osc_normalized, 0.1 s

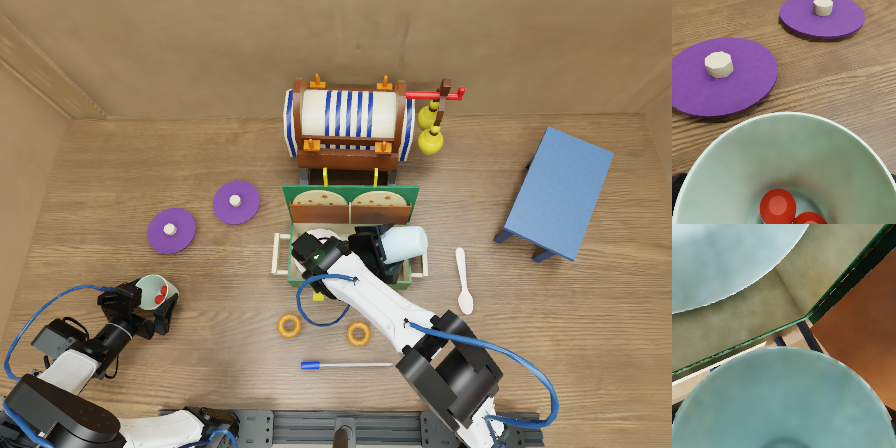R 361 -100 134, 53 -70 -49, 83 28 49, 75. L 274 424 64, 82 -30 -48, -35 -94 0, 91. Camera 148 -5 869, 33 3 -94, 0 -100 -3

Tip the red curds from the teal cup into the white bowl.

[-0.011, -0.051, 0.018, 0.102, 0.006, -0.009, -0.38, -0.001, -0.003, 0.000, -0.003, -0.009, 0.000, -0.43]
